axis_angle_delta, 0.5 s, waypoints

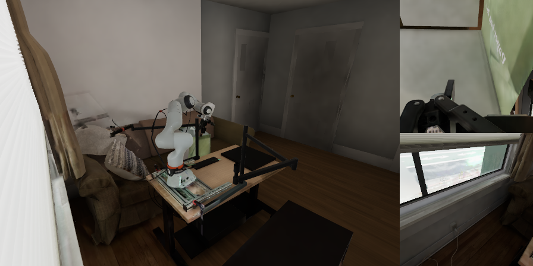R -501 -387 458, 39 -10 -91, 23 97 -1, 88. Camera 614 1090 1161, -57 -75 -35, -79 61 0

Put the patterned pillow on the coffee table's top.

position: 1.6 -4.9 5.2; rotation: 0.58 0.73 -0.38 16.0
